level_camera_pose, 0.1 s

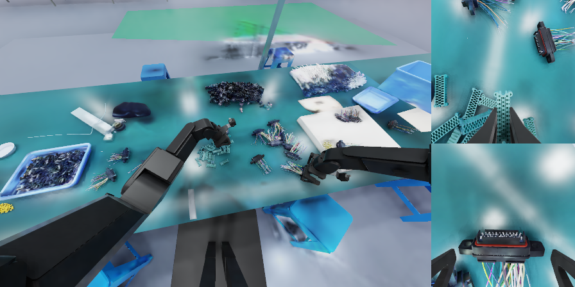R 461 592 180, 5 100 0, -57 3 -82, 99. L 67 537 316, 63 77 4, 32 -21 -93, 12. Base. Camera 628, 0 87 50, 100 0 0
R615648295505600500443503418099 L517634329563577504532479407012 B500500500

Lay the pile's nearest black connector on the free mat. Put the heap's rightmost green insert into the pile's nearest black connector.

R616648295505600499443502418100 L517634329563577504532479407000
